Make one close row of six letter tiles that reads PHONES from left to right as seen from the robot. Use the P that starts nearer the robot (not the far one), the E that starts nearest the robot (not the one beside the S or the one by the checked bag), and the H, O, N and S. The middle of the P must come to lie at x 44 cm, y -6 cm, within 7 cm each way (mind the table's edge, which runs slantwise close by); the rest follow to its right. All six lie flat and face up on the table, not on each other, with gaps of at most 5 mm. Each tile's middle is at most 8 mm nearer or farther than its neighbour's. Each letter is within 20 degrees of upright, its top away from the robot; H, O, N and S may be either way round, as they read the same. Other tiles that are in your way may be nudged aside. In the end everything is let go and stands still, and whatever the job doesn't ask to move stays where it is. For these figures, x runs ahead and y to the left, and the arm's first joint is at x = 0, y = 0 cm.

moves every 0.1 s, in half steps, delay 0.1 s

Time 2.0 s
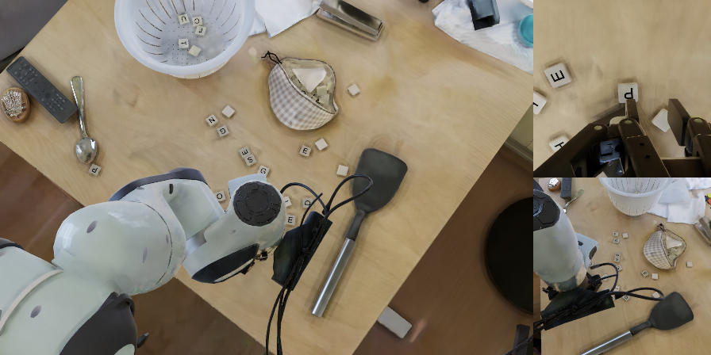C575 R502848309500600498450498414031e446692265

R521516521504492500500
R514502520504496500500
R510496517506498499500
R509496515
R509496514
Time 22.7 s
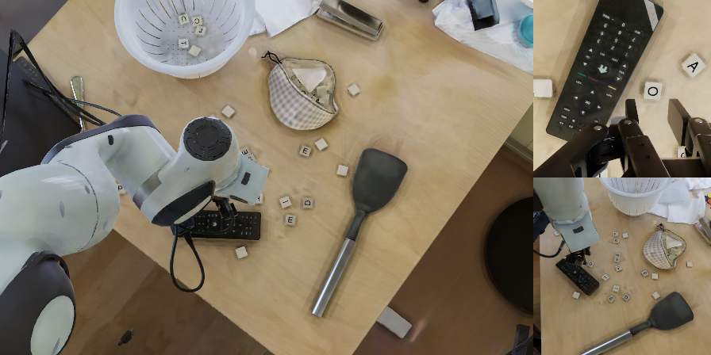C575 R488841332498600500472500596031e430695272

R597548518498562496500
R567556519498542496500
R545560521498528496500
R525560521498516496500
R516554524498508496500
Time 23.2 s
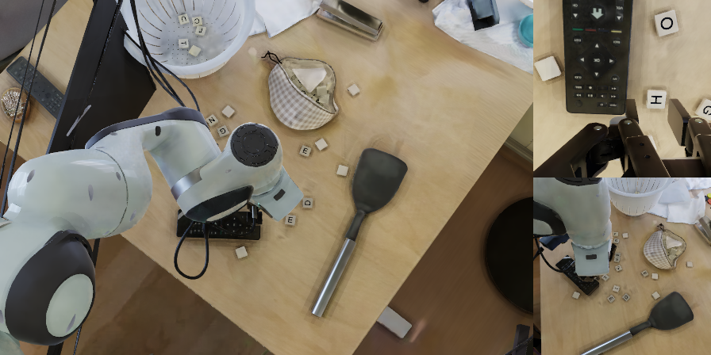C575 R499847332498600499501501600031e433701279

R513546523
R513538523
R513534518
R515530517
R517528516
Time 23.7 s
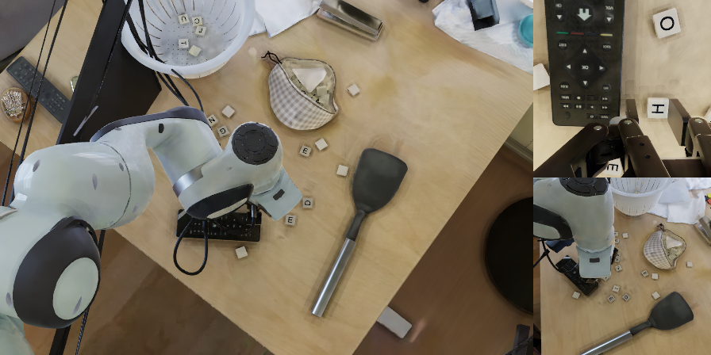C575 R499851333498600498502502600031e433705282

R515526517
R515524517
R515522517
R515520517
R515520517505500496500
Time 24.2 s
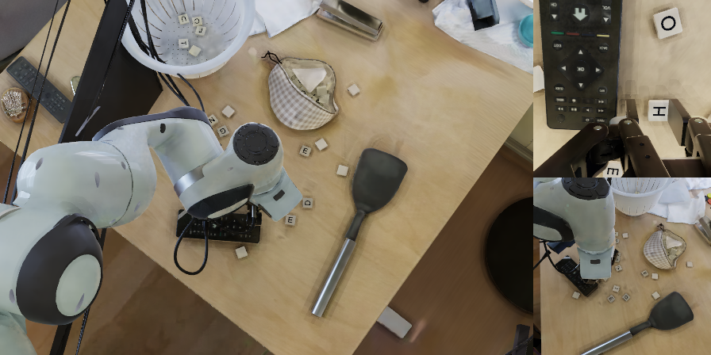C575 R499852333498600498503502600031e434706284

R515518513
R512514507
R509506505
R504500503
R499496503
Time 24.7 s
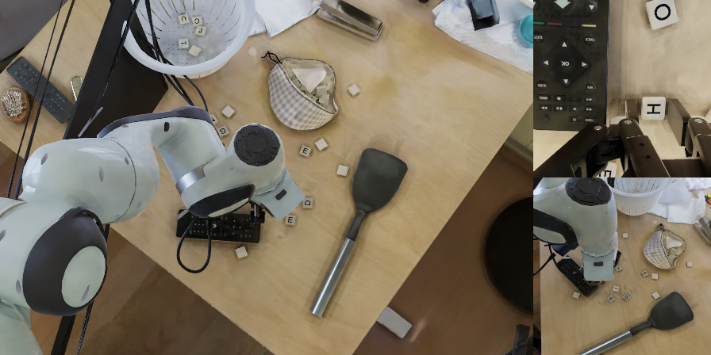C575 R501855335500600499503501600031e434708285

R498494501
R497496499
R496496497
R496496497
R496496497
R496496497
R496496497
R496496497
R496496497
R496496497
R496496497
R496498497
R496498497
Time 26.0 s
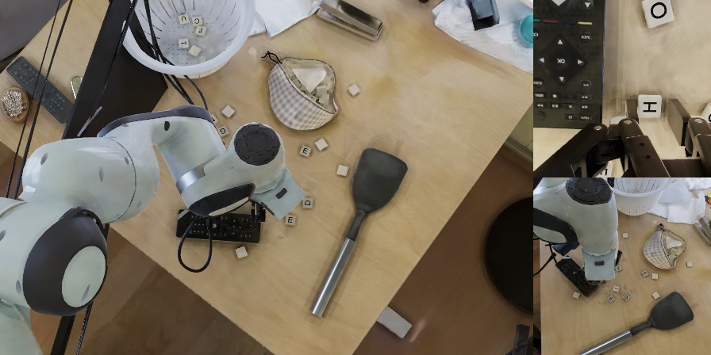C575 R501855335500600500502500600031e434708285

R498500496
hold
hold
hold
hold
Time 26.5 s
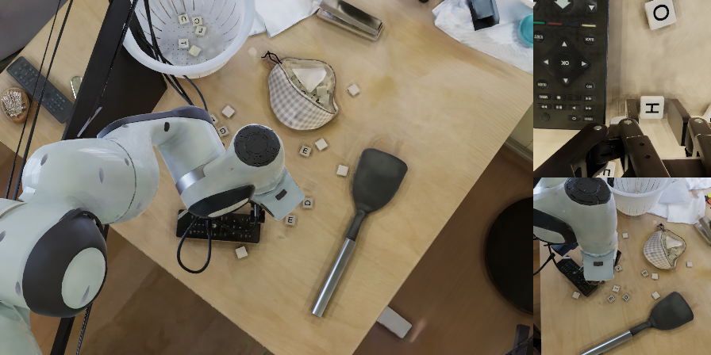C575 R501855335500600500502500600031e434708285

hold
hold
R500504500
R500504500500500500495
R500504500500500500495
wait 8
R501502502499500498494
R503502501499500498494
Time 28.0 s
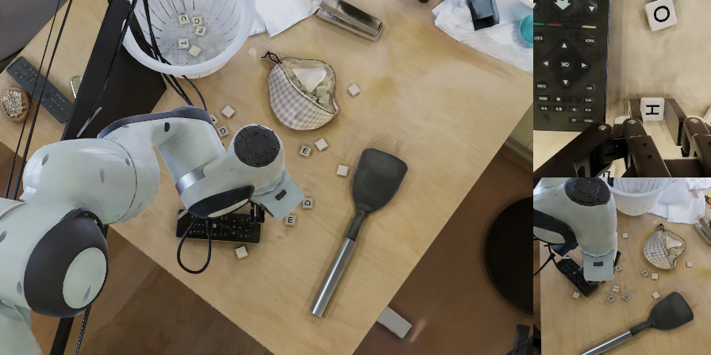C575 R501855335500600500502500600026e434708285

hold
hold
hold
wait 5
R500500500500500500479
R501498502500500500479
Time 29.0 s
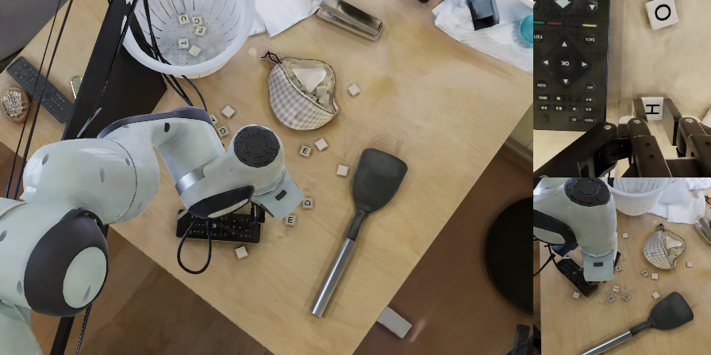C575 R501855334500600500502500600019e434708285

R499496503500500500482
R499496503500500500482
R501488502500500500482
R501480502
R503466501
R500456500
R488448499
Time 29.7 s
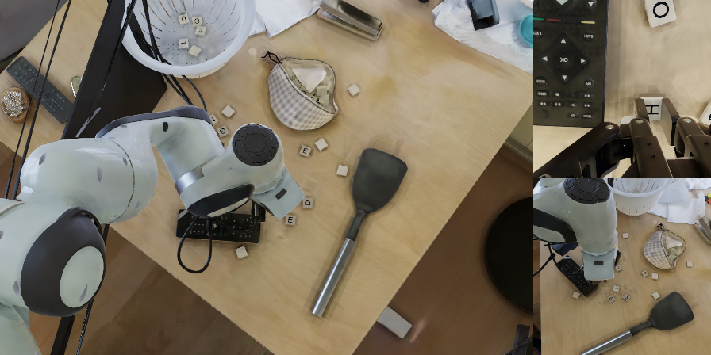C575 R502853335502600500501500600017e433707285

R475442499
R438442496499502507490
R404446494497502508490
R366456492497502508490
R342466493497502508490
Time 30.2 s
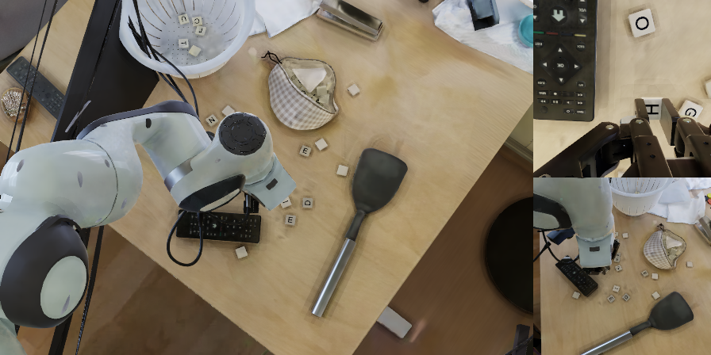C575 R494846338503600500501500600017e428703280

R330476492499502507490
R332480491
R338482490
R341484491
R355496493
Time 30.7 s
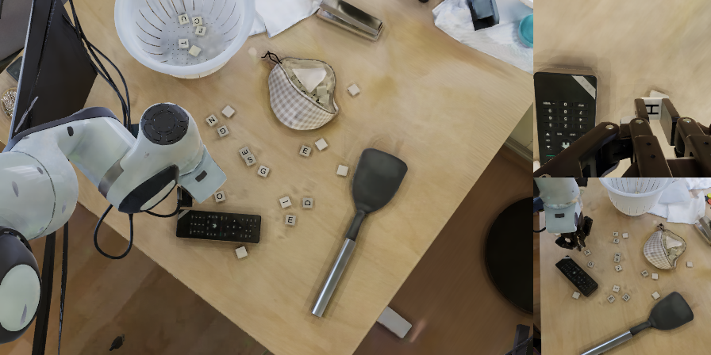C575 R466845340501600499500501600017e418698274

R369510493
R399522492
R423528492
R455528493
R475528494
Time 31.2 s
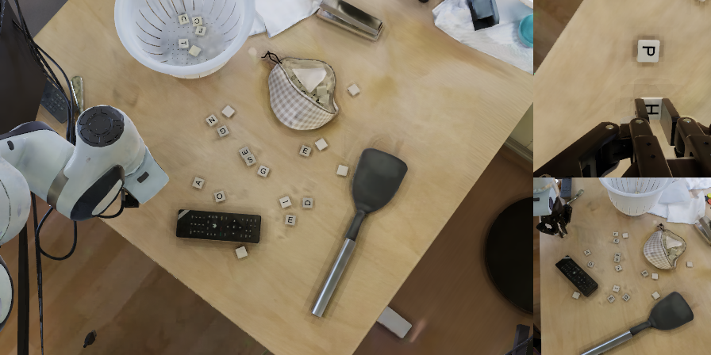C575 R443849340500600500500500600017e410697271

R491524495
R496520497
R500516500
R501514502
R502512504
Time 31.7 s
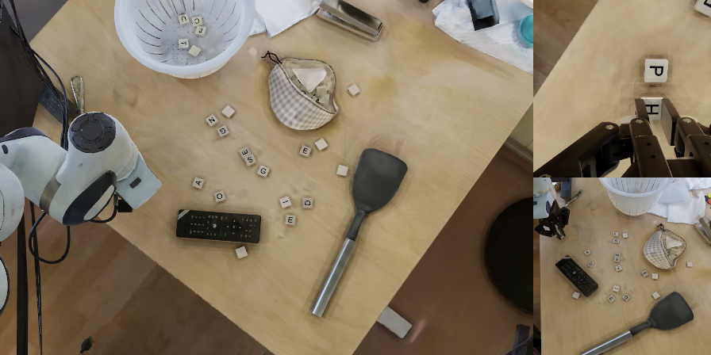C575 R441853339501600499501501600017e409699272

R503510505
R501508506
R502506508
R500504509
R500502509
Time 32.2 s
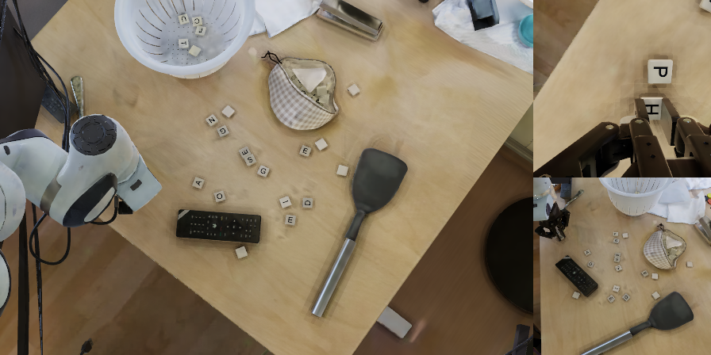C575 R441854338501600499502501600017e409700273

R500502509
R500502509
R502502508
R502502504
hold
hold
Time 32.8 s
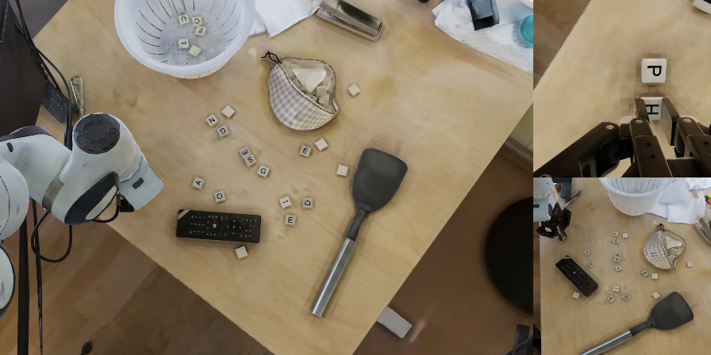C575 R441854340500600500502500600017e410700274

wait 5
R496500500
R493502499
R487502500
R482502500
R485500501
R487500500
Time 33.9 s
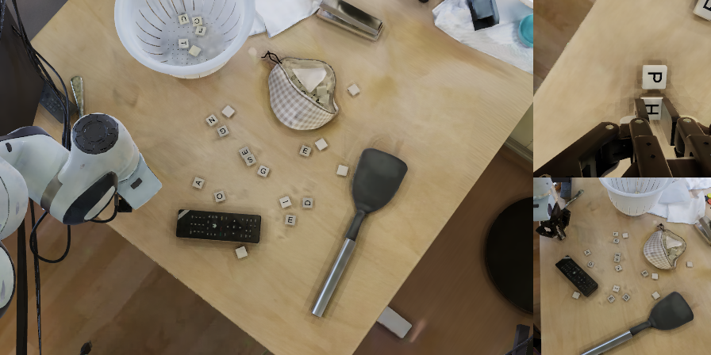C575 R440855340499600500501500600017e410700274

R491500500
R493500499
R493500499
R496500500
R496500500
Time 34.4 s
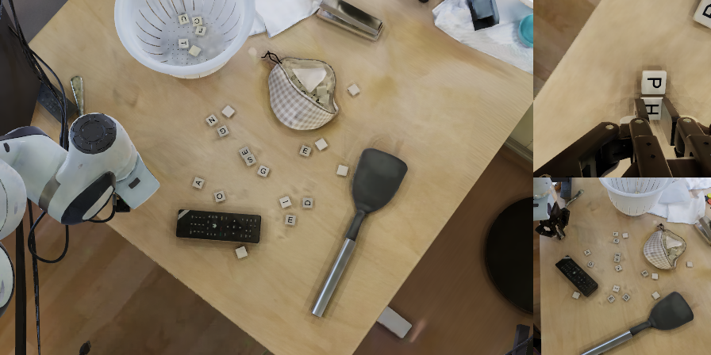C575 R439855340499600500501500600017e409700274

hold
hold
hold
R504498500
R504498500
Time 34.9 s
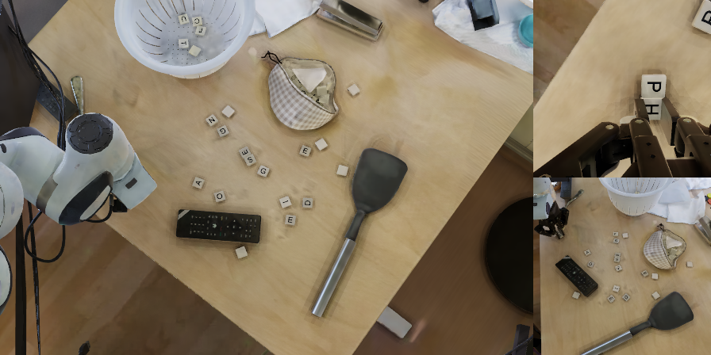C575 R438855340500600500502500600017e409700274

hold
hold
hold
hold
R499500498500498500514
R499498498500498500514
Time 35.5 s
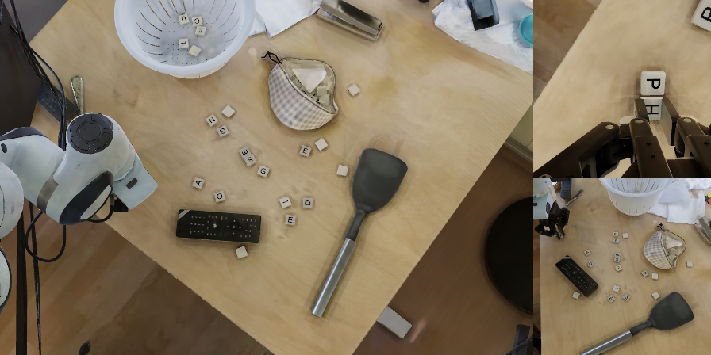C575 R438855340500600500502500600017e409700274

R499498498500498500514
R499496498500498500507
R502488499
R502480499
R501468497
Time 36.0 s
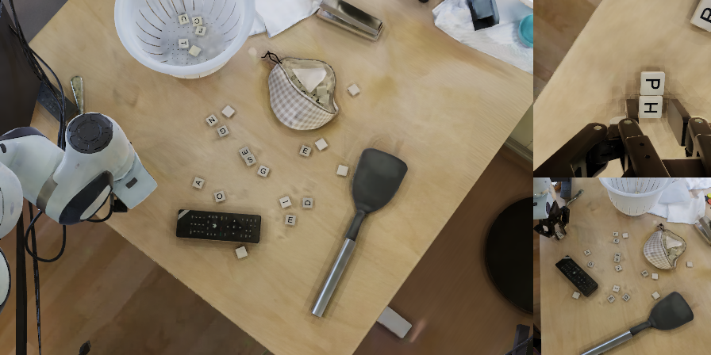C575 R439854340500600500501500600032e408700273

R496458495
R499448494
R502444490498498505500
R532446483498492505500
R558450477498486505500
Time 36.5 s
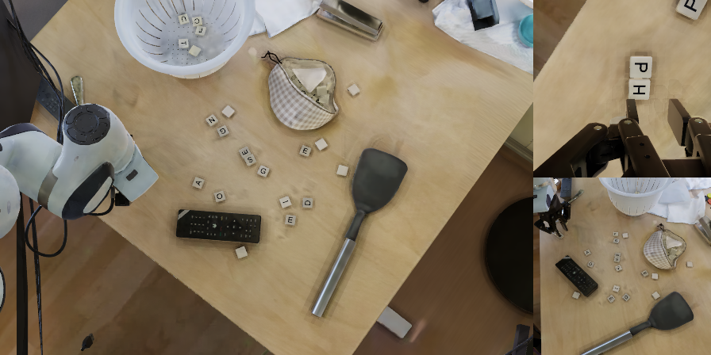C575 R442848342503600500499500600032e410698271

R593462472498480505500
R614474470499474507500
R630484470499470507500
R635488472499468507500
R619490479500468509500
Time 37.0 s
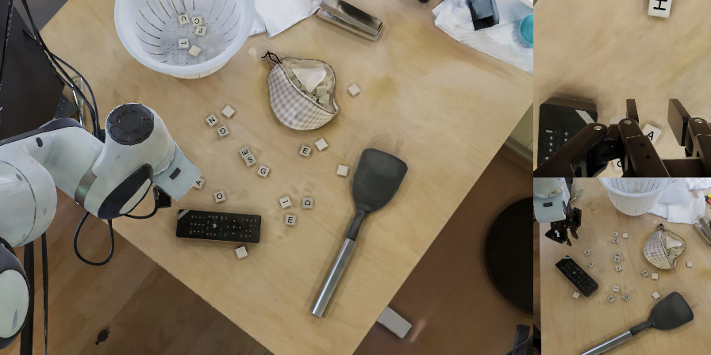C575 R465845338504600499487501599032e418696271

R601492490500470509500
R574506498502474508500
R556522502501478506500
R532536503500484504500
R520544504500488504500
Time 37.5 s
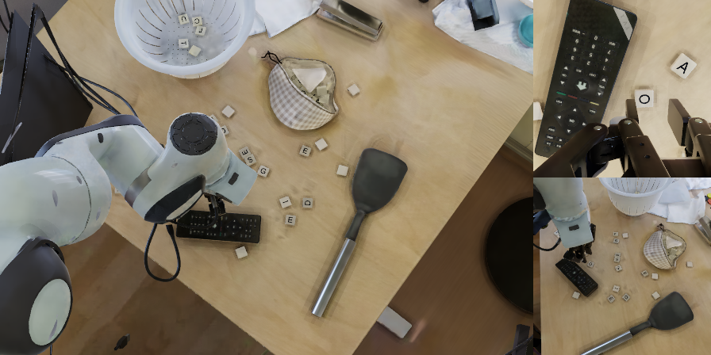C575 R481845335502600499474501597031e427697274

R508546507502492504500
R505544511501494502500
R505534511
R506526513
R506520513504496500500
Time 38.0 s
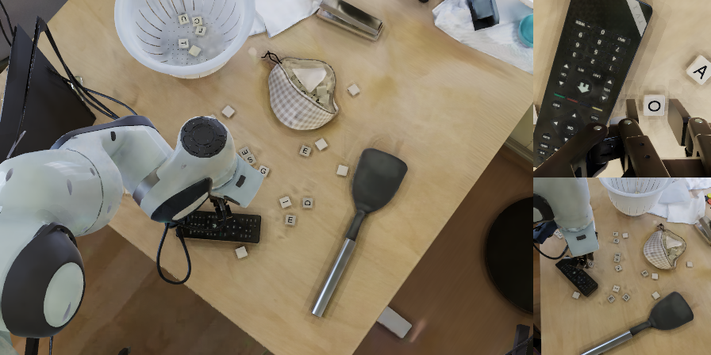C575 R482851335500600497472503596031e429700278

R506518513505496502500
R507514510505496502500
R509512509504498500500
R509510509506498499500
R507510510506498499500
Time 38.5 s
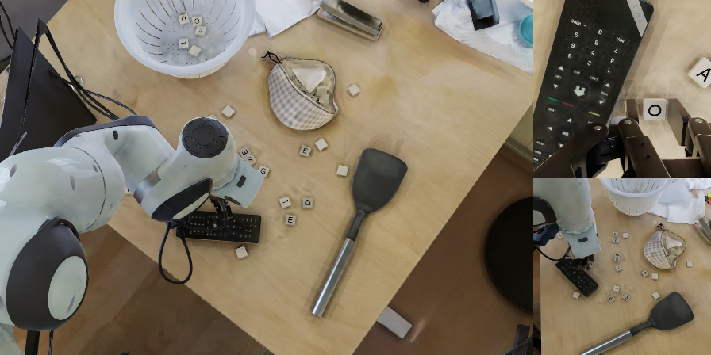C575 R482854335500600497471503596031e429702280

R504508509504498500500
R504508509
R504506509
R504506509
R505504506
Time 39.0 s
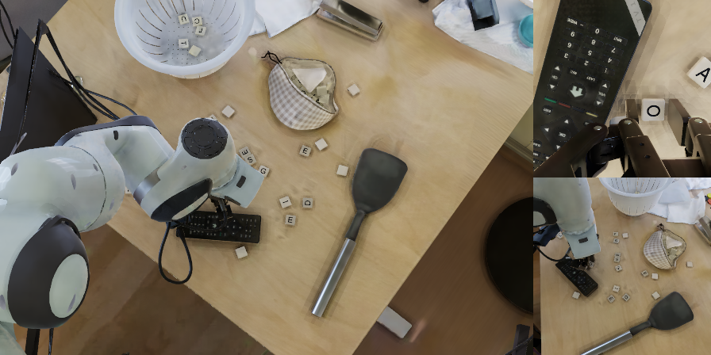C575 R482854335500600498471502596031e430702280

R504504505
hold
hold
hold
hold
